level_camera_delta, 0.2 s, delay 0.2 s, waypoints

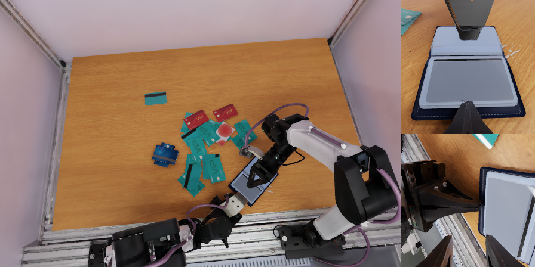R 152 794 123, -52 66 -54, 46 75 47, 29. L 113 848 84, 65 42 63, 70 -1 -71, 0. Camera 864, -2 94 34, 100 2 0

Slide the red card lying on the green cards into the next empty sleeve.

R459492558519508487525 L498512500498500503500
